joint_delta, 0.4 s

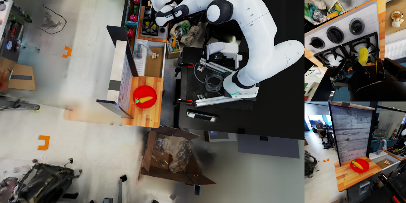R joints -52 76 17 -66 -20 153 -15, 608 -484 50, 25 -6 -97, 31 95 2, 63. Camera 507 392 1144, 1 -21 -98, -99 -13 2

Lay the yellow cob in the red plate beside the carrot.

R505503494505499512503455
